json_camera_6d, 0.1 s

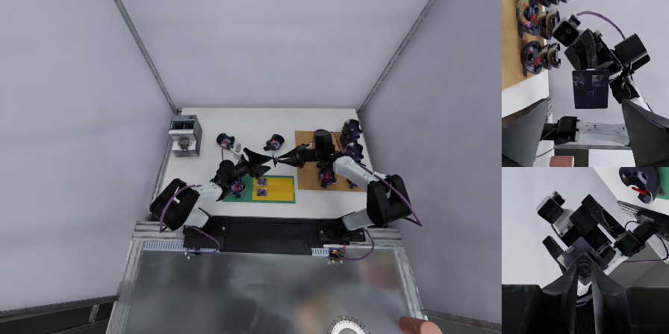R 134 -36 881, -88 2 47, 18 94 30, 15. L 72 -19 879, 82 -50 26, -2 -49 -87, 80. Camera 966, -3 -47 -88
{"right": {"position": [0.134, -0.036, 0.881], "rotation": [0.437, -0.348, 0.829, 0.181, 0.937, 0.298], "gripper": 0.015}, "left": {"position": [0.072, -0.019, 0.879], "rotation": [-0.565, -0.712, 0.417, -0.023, -0.492, -0.870], "gripper": 0.080}}

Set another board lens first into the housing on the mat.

{"right": {"position": [0.134, -0.036, 0.881], "rotation": [0.437, -0.348, 0.829, 0.181, 0.937, 0.298], "gripper": 0.000}, "left": {"position": [0.092, -0.029, 0.876], "rotation": [-0.539, -0.731, 0.418, -0.020, -0.485, -0.874], "gripper": 0.080}}
